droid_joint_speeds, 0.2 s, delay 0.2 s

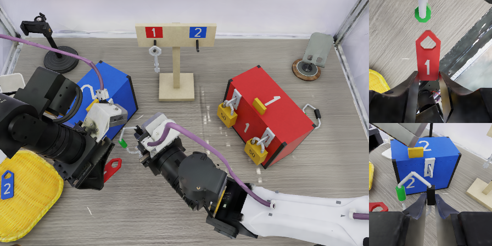R joints 64 91 42 46 23 -5, 262 76 203, 76 65 -4, 65 -75 10, 10. L joints -23 74 68 -71 23 16, 178 167 178, 4 -44 -90, -68 -67 30, 29. Camera 5 0 720, 48 -2 -88, -1 -100 2

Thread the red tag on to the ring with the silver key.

[0.00, 0.00, 0.00, 0.00, 0.00, 0.00, 1.00, 0.02, 0.00, -0.01, -0.01, 0.01, 0.02, 1.00]
